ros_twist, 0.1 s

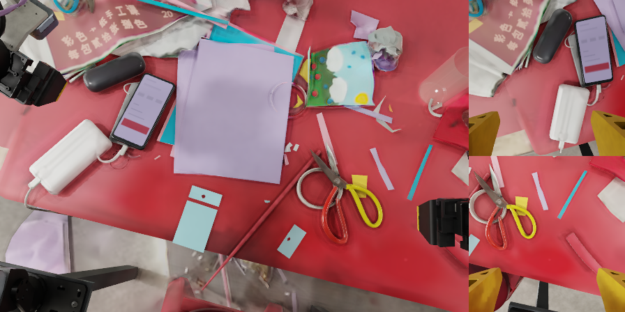R 269 -307 199, 27 6 -96, 24 -97 1, 82. L 356 368 200, 32 -8 -94, -37 -93 -5, 79. Camera 147 9 736, 25 4 -97, 21 -98 2

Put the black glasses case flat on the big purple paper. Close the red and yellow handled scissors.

right_twist: {linear: {x: -0.001, y: 0.086, z: -0.112}, angular: {x: -0.05, y: 0.19, z: 0.23}}
right_gripper: {position: 0.077}
left_twist: {linear: {x: 0.074, y: -0.030, z: -0.104}, angular: {x: 0.07, y: 0.10, z: -0.42}}
left_gripper: {position: 0.079}
